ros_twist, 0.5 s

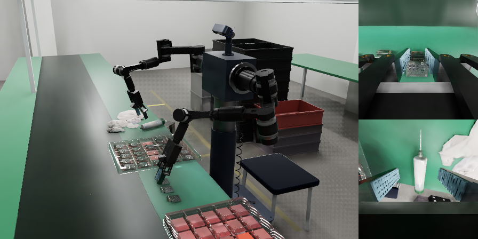R 406 -408 105, -32 -12 -94, 33 -94 0, 78. L 509 296 24, 43 -1 -90, -2 -100 0, 33. Camera 914 1670 859, -33 -88 -34, -94 35 0

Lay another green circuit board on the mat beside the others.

right_twist: {linear: {x: 0.000, y: 0.000, z: 0.000}, angular: {x: 0.00, y: 0.00, z: 0.00}}
right_gripper: {position: 0.080}
left_twist: {linear: {x: -0.008, y: -0.049, z: 0.094}, angular: {x: 0.00, y: 0.00, z: 0.00}}
left_gripper: {position: 0.033}
